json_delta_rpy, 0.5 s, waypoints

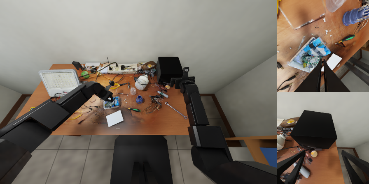R 613 -268 165, 85 -9 -53, -2 -99 13, 99. L 488 221 79, -10 -38 -92, -51 -77 38, 5. Base. Camera 219 26 668, 50 0 -87, 0 -100 0

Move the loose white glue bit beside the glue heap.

{"left": {"position": {"x": 27.1, "y": -103.5, "z": -13.8}, "rotation": {"roll": 18.0, "pitch": -7.6, "yaw": 7.6}, "grip": 0.01}, "base": {"forward": -0.1, "left": 0.1, "turn_left": 0.0}}
